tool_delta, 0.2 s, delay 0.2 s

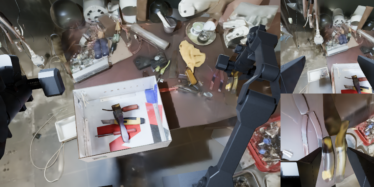R 399 789 412, 4 100 -1, 93 -4 -37, 38. L -282 474 250, -10 63 77, 99 -3 15, 86. Camera 866, 0 92 39, 100 0 0

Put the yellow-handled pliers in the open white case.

R501499491500501500486 L500500500
